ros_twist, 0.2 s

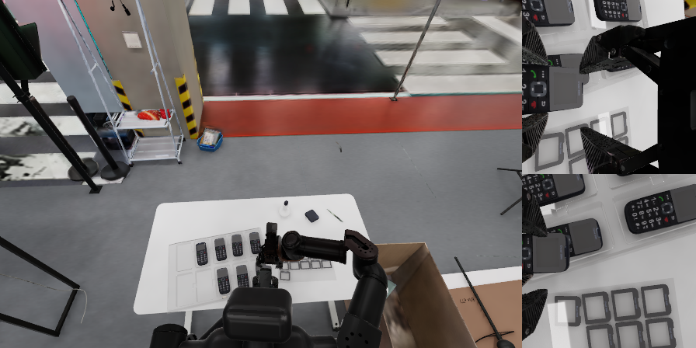R 386 -59 95, 2 -1 -100, -12 -99 1, 59. L 353 -43 63, 71 -7 -70, -9 -100 1, 54. Camera -55 1 1279, 65 -2 -76, -3 -100 1

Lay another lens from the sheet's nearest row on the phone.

right_twist: {linear: {x: 0.022, y: -0.213, z: 0.022}, angular: {x: -0.03, y: 0.00, z: -0.01}}
right_gripper: {position: 0.061}
left_twist: {linear: {x: -0.004, y: 0.107, z: -0.001}, angular: {x: 0.02, y: 0.02, z: 0.10}}
left_gripper: {position: 0.030}
